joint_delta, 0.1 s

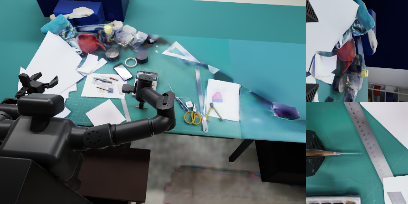R joints -113 -75 131 -116 -25 39 56, 409 -348 15, 1 9 -100, 100 -7 1, 10. L joints 7 7 13 -155 13 69 -10, 481 223 200, 95 -17 -28, -16 -99 3, 108. Camera -351 -492 1257, 54 5 -84, 9 -100 0

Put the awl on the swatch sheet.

R482493499489505510521490
